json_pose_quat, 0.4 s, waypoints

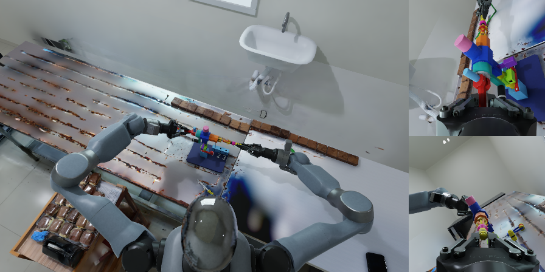R 538 -127 196, 25 97 -1, 80 -22 -55, 14. L 602 121 194, 31 -79 -53, -73 15 -66, 14. Camera -125 12 1229, 56 2 -83, 7 -100 2
{"right": {"position": [0.538, -0.127, 0.196], "rotation": [0.572, -0.665, -0.255, -0.407], "gripper": 0.014}, "left": {"position": [0.602, 0.121, 0.194], "rotation": [0.071, 0.440, -0.756, 0.480], "gripper": 0.014}}

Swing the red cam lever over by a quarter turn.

{"right": {"position": [0.540, -0.120, 0.196], "rotation": [0.571, -0.665, -0.256, -0.409], "gripper": 0.000}, "left": {"gripper": 0.000}}
